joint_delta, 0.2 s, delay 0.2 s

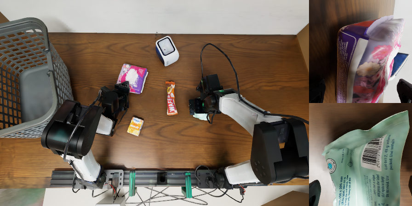R joints 10 99 51 -32 1 8, 305 -195 29, 17 2 -99, 6 -100 -1, 91. L joints -11 112 25 60 5 -89, 395 158 44, 85 -25 -46, 44 -12 89, 75. Camera 63 34 789, 33 -1 -94, 0 -100 1

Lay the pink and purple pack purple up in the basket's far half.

R504510493504502503501 L499531555460502504501
